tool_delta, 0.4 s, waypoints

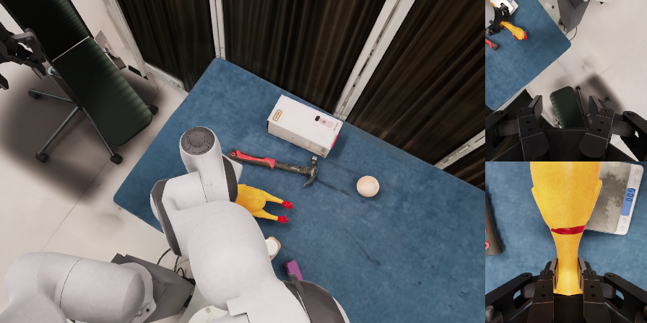R -89 1017 290, 0 100 0, -34 0 -94, 23. L -403 582 373, 0 100 0, -94 0 -33, 58. Camera 1092, 0 94 34, 100 0 0

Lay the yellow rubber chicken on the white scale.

R515544515500500490477 L500500500500500500499
